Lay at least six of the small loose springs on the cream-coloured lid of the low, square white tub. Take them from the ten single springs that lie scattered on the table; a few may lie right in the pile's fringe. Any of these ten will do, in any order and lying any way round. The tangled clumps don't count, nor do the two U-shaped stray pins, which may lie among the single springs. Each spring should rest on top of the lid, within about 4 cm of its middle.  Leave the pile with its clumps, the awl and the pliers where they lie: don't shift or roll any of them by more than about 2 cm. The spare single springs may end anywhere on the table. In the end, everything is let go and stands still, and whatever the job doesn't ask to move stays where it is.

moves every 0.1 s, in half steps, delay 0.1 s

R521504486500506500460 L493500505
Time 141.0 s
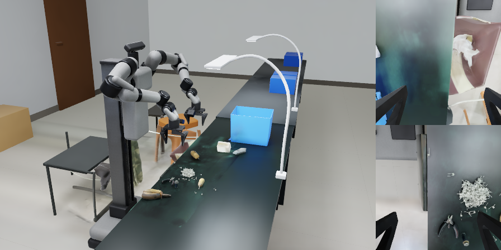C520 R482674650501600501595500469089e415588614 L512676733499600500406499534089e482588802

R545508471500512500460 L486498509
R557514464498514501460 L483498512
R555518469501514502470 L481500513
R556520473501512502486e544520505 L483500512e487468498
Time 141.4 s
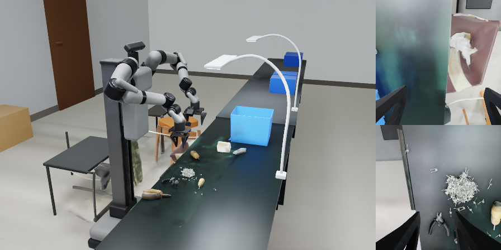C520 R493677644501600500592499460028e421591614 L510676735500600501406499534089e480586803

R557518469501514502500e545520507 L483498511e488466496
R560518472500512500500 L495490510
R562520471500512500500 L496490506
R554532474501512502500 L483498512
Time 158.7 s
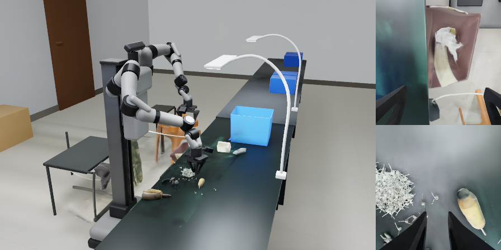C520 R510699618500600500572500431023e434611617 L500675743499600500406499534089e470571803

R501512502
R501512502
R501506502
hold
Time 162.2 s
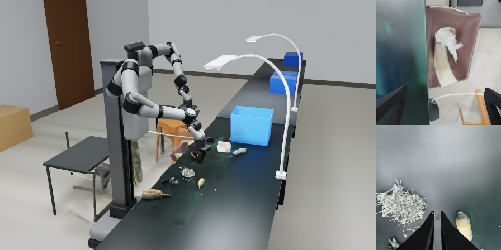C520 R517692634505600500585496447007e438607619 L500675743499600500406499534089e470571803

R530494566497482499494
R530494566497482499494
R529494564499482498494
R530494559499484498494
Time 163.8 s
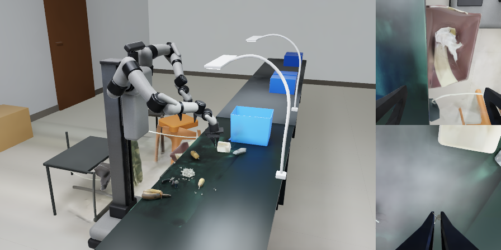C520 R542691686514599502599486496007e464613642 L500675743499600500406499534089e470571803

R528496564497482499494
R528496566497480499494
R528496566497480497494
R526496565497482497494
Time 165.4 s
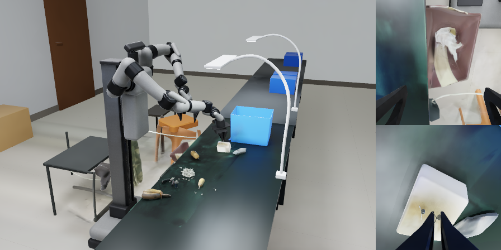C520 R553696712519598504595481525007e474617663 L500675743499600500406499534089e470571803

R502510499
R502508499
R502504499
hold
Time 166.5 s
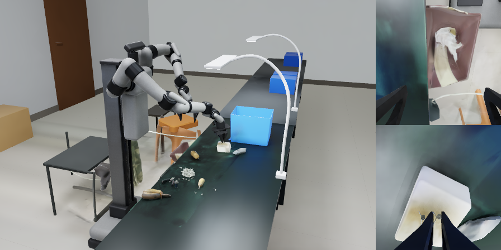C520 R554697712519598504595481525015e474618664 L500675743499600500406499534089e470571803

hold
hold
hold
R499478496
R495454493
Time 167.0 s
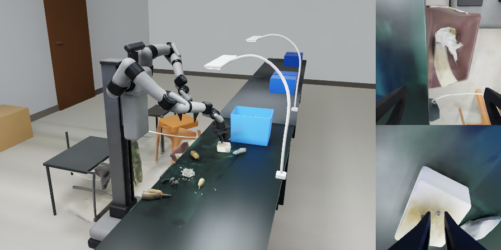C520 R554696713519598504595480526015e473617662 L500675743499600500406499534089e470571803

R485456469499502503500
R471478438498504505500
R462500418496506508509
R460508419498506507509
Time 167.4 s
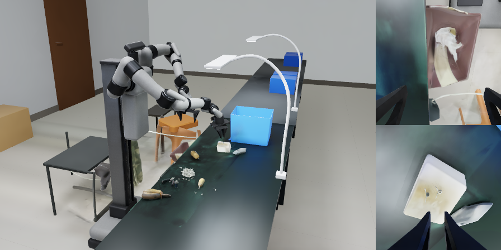C520 R550690705519598504595481527018e471613654 L500675743499600500406499534089e470571803

R463504426500506506506
R464500430499504504500
R463502428498504505500
R463502428499504504500
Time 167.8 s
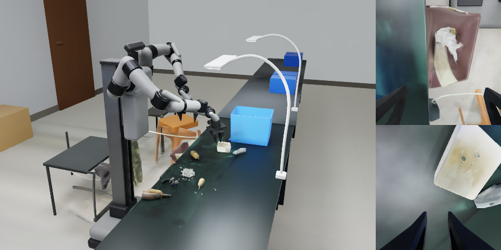C520 R542690692515599503596485524023e465611643 L500675743499600500406499534089e470571803

R465500432
R465500432499502504500
R463502433
R464500435499502504500
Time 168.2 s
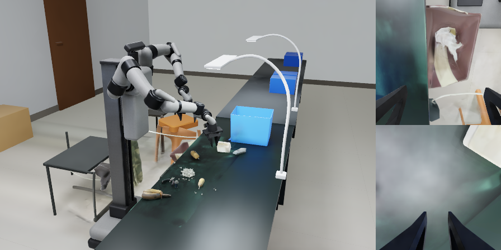C520 R536690678513599502596487524023e458607634 L500675743499600500406499534089e470571803

R463500433
R464498435501504504500
R464500435501504504500
R464500435501504504500
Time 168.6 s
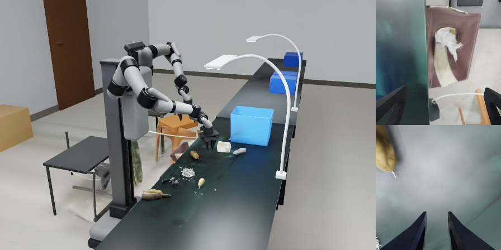C520 R529690665511599502597489523023e451603627 L500675743499600500406499534089e470571803

R462500435
R462498435499502504500
R464498436
R464498436501502504500
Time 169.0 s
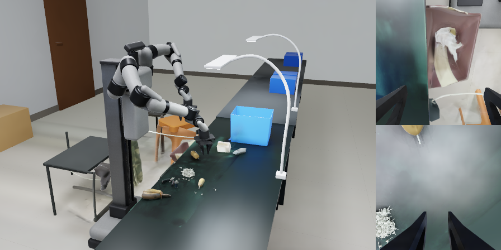C520 R522691652508600501597492522023e443600622 L500675743499600500406499534089e470571803

R462498437501504504500
R464498436
R465496438501504502500
R465498438501504504500
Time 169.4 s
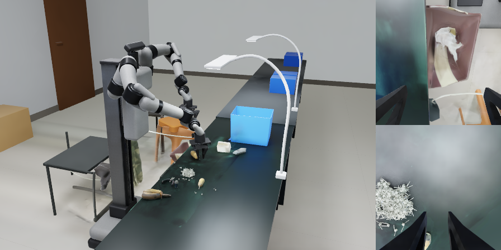C520 R515691639506600500598494521023e436596619 L500675743499600500406499534089e470571803

R464498436
R465498434501504504500
R465498432499506504500
R465500434
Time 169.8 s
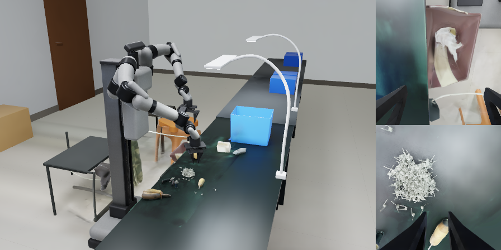C520 R508691627503600500598497520023e430594616 L500675743499600500406499534089e470571803

R467510444
R475516449501504502500
R480518467
R487522481
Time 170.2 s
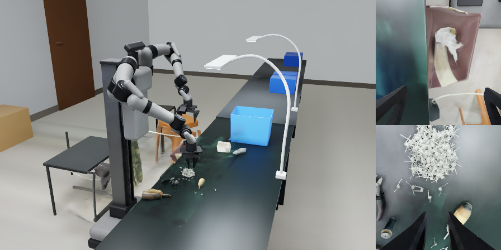C520 R503693618501600500598499518023e427593615 L500675743499600500406499534089e470571803

R493524488501502502500
R495524491
R496518495
R501514504
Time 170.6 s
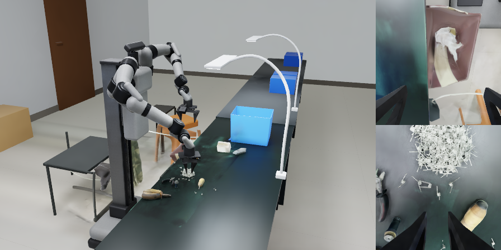C520 R501697615499600500599501517023e428595615 L500675743499600500406499534089e470571803

R503512501
R503512503
R503512503
R503512503
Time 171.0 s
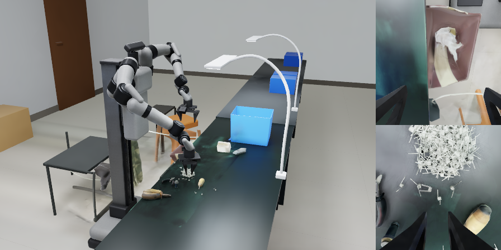C520 R501700614499600500599500517023e428597615 L500675743499600500406499534089e470571803

R503512501
R501508502
R501504504
R503500503
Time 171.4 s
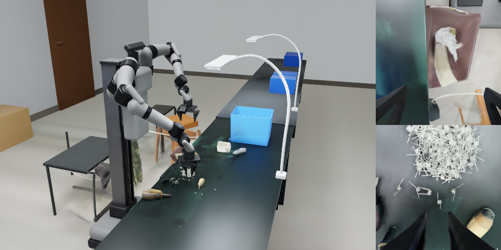C520 R501701614500600500599500517023e429598616 L500675743499600500406499534089e470571803

R503500503
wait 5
R501508504500500500495
R502514506500500500495
R501520502
R499518496
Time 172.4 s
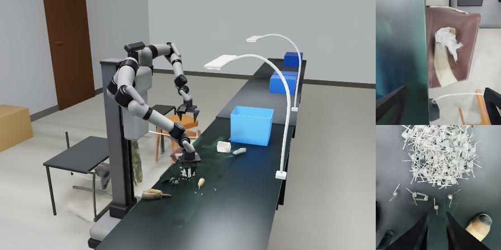C520 R502703616500600501598500518019e430599616 L500675743499600500406499534089e470571803

R501514496
R501512497
R501510497
R499510496
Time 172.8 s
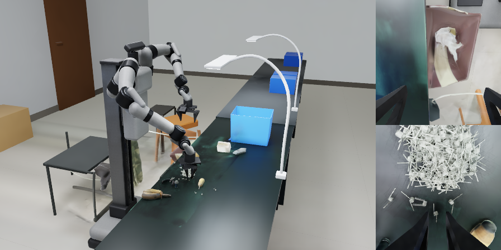C520 R502706616500600501598500518019e430601616 L500675743499600500406499534089e470571803

R499512496
R499510496
R499506498498500501482
R501502497498500501482
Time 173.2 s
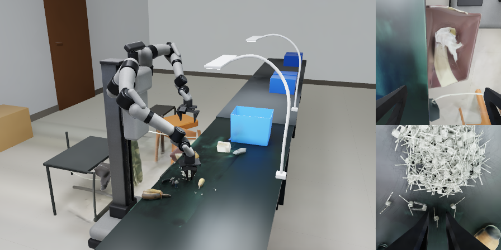C520 R502708616500600500598500518005e431602616 L500675743499600500406499534089e470571803

R499500496
R498500494
R498500494
R498500494
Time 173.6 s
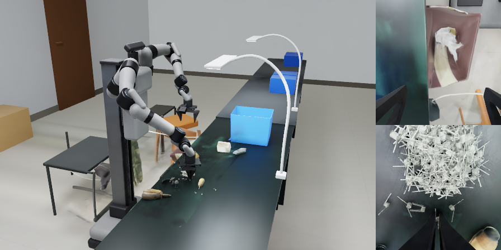C520 R502708616500600500598500518004e431602616 L500675743499600500406499534089e470571803

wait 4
R497476499
R499452498
R507434508501500497497
R512430515
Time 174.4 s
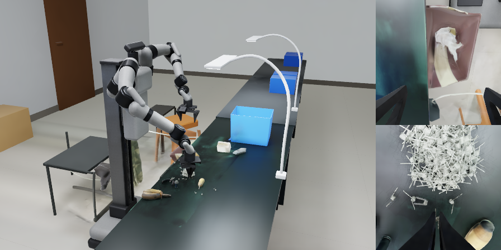C520 R503701616501600500598499519004e430598616 L500675743499600500406499534089e470571803

R519444536501500496497
R527458550
R529474562502498499497
R532484565502498499497
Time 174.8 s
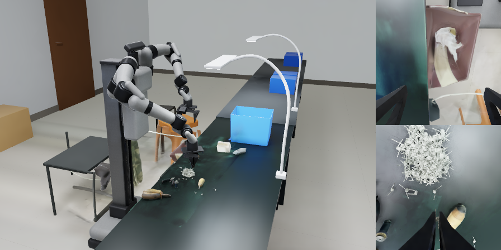C520 R507692622503600499598497518004e430594616 L500675743499600500406499534089e470571803

R538492576503496497497
R536498576503498497497
R533500573503498497497
R533500573
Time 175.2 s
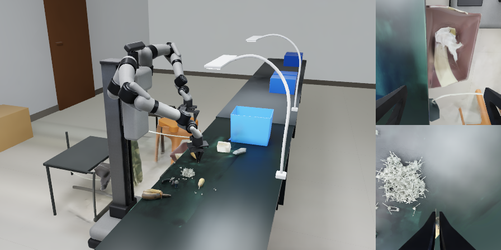C520 R515690635506600500598494519004e435596618 L500675743499600500406499534089e470571803

R533500573504496499497
R535500574
R537500572501498497497
R536500570501498496497
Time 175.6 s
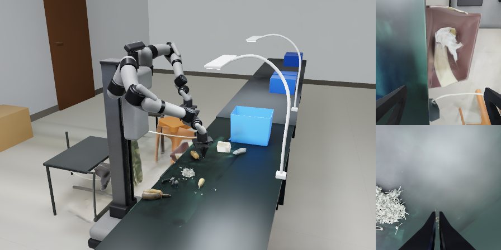C520 R522690649508600501598492521004e442600621 L500675743499600500406499534089e470571803

R535500566
R535502566502498499497
R535500568501496497497
R535500568
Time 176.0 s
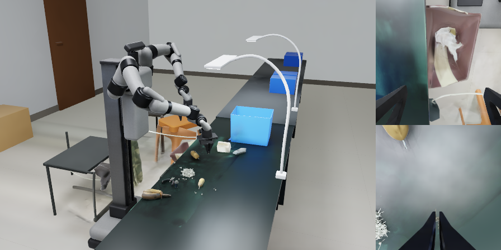C520 R530690661511599501597489522004e449604626 L500675743499600500406499534089e470571803

R533500569501498497497
R536500570
R536500570503498497497
R536500570
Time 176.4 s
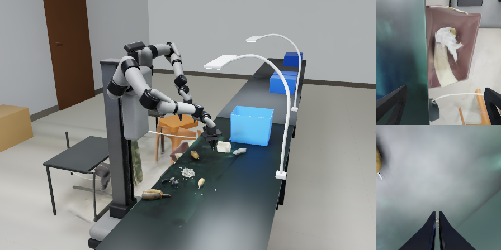C520 R537690673513599501596487523004e457607633 L500675743499600500406499534089e470571803

R533500569501498497497
R533500569501498497497
R534498571503498497497
R534498571501498497497
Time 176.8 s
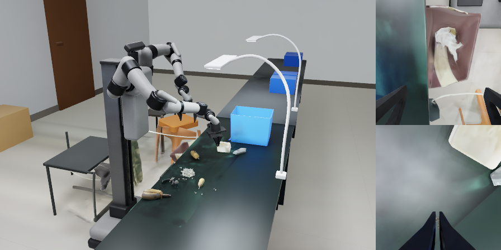C520 R545690685516599502596484524004e464611641 L500675743499600500406499534089e470571803

R532500571501498497497
R533498573
R519498546
R515500541501498497497
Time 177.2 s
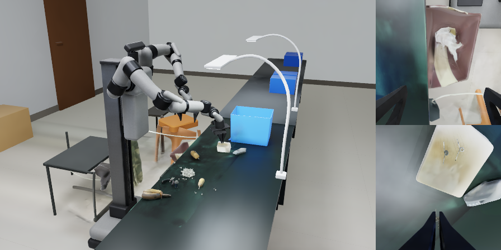C520 R551690697517598503595483525004e469613651 L500675743499600500406499534089e470571803

R519504540
R518506538
R514506539504496499497
R508512529
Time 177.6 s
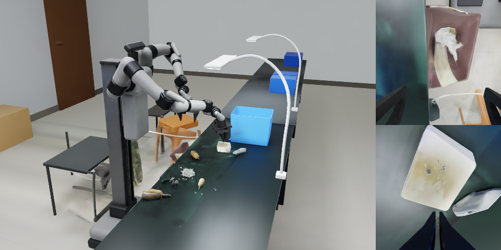C520 R555691702518598502595482525004e472615656 L500675743499600500406499534089e470571803

R505518519501498497497
R504512518
R504508516
R502510512
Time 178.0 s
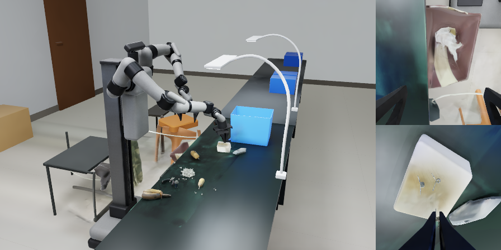C520 R555694704519598502595481525004e473616659 L500675743499600500406499534089e470571803

R501512508
R499510509
R500508511
R502510510
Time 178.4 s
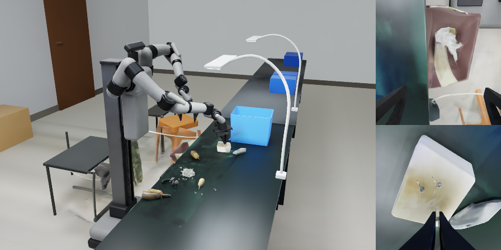C520 R555697704519598502595481525004e473617660 L500675743499600500406499534089e470571803

R501506508
R499502509
R501498508
R501498508
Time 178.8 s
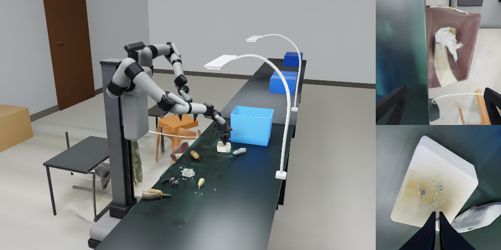C520 R555698704519598502595481525004e473618661 L500675743499600500406499534089e470571803

R501498508
R501498508
R500498506
R499498504
R499498504
R499500504
hold
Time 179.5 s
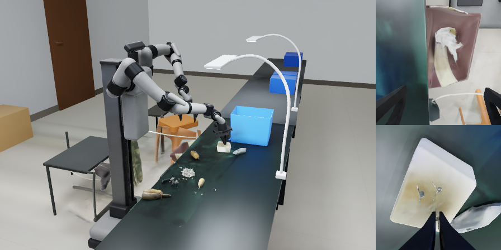C520 R555698705519598502595481525004e473618661 L500675743499600500406499534089e470571803

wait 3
R500500500500500500514
R500500500500500500511
R502500499500500500508
hold
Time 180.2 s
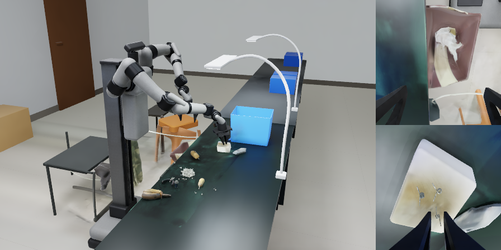C520 R555698705519598503595481526014e473618661 L500675743499600500406499534089e470571803

hold
hold
R498478494500502500500
R497454491501504502500
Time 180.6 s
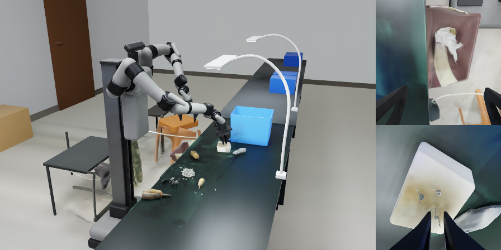C520 R555697706520598503594480526014e472617659 L500675743499600500406499534089e470571803

R480458469501510502500
R464476441499516504500
R453500423498518507511
R449508425496518508511
